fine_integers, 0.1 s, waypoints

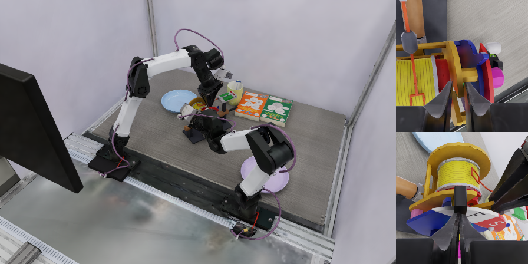R 233 13 192, 63 76 -16, 61 -36 71, 0. L 332 11 191, 18 -36 -91, -48 -84 24, 8. Camera -623 -412 1006, 65 33 -69, 45 -89 0
23260,1341,19235,-15792,-17582,-20049,0,33228,1115,19079,27215,-6578,3815,796

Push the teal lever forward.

22488,503,19411,-15803,-17493,-20034,3800,33258,1066,19057,27135,-6698,3793,0
